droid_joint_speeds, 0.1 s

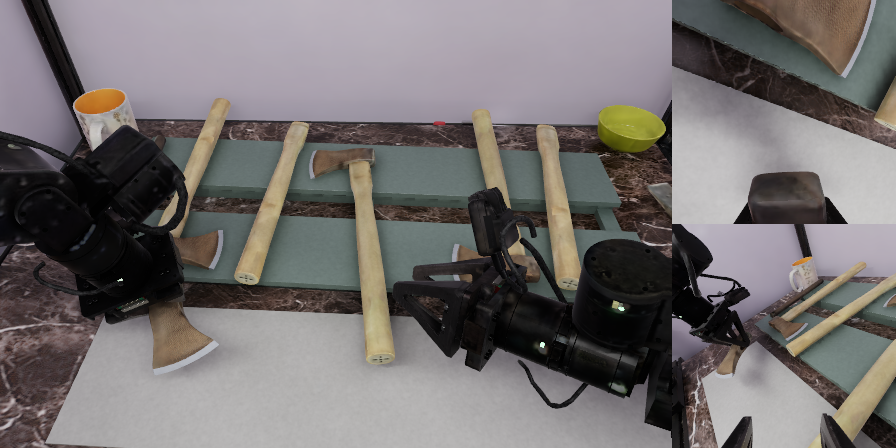R joints 68 87 26 51 6 21, 194 -32 172, 51 84 -17, 77 -54 -35, 43. L joints -38 74 46 -43 -8 -61, 225 254 91, 31 -9 -95, 37 -90 21, 35. Camera -120 30 562, 71 4 -70, 5 -100 -1

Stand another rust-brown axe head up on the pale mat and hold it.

[-0.02, 0.13, 0.08, -0.05, -0.07, -0.01, 0.54, -0.47, -0.06, -0.03, 0.95, -0.39, -0.58, 1.00]
